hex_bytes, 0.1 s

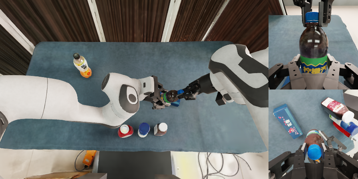R 217 632 247, -57 82 0, -53 -37 -76, 31. L 160 699 250, 82 58 0, 0 0 -100, 54. Camera 863, 0 92 39, 100 0 0

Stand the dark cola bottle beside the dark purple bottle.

800800800800800800FEA800800800800800800D4E
